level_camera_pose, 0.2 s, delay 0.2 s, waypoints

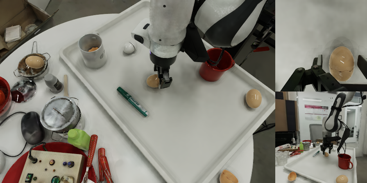R 69 559 337, 2 100 1, 18 1 -98, 64. Camera 596, 0 89 45, 100 0 0
R517640334502600501518501402064

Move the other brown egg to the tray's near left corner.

R515642333500600500520500402024
